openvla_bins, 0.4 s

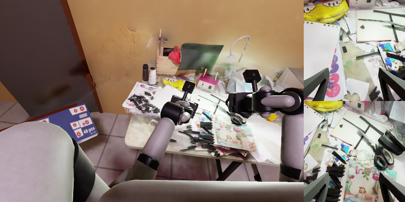R 330 7 584, 1 2 100, 100 1 -1, 69. L 158 19 701, 40 -8 91, 86 36 -35, 69. Base. Camera 618, 1 -72 -70

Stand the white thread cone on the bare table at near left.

128 128 128 128 128 128 198 128 128 128 128 128 128 196 144 129 132
